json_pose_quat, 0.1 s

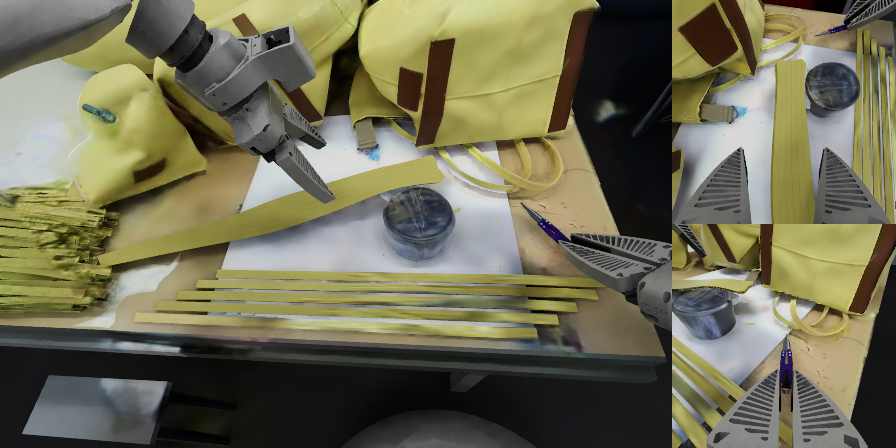R 517 -115 40, 66 42 -63, 55 -84 2, 14. L 604 251 104, 12 -40 -91, -97 -25 -2, 101. Camera 244 131 512, 53 17 -83, 12 -98 -13
{"right": {"position": [0.517, -0.115, 0.040], "rotation": [0.114, -0.863, -0.263, -0.415], "gripper": 0.014}, "left": {"position": [0.604, 0.251, 0.104], "rotation": [0.125, 0.770, -0.600, 0.175], "gripper": 0.101}}

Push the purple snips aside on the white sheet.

{"right": {"position": [0.511, -0.075, 0.042], "rotation": [0.074, -0.889, -0.156, -0.424], "gripper": 0.000}, "left": {"position": [0.596, 0.237, 0.077], "rotation": [0.133, 0.774, -0.596, 0.171], "gripper": 0.096}}
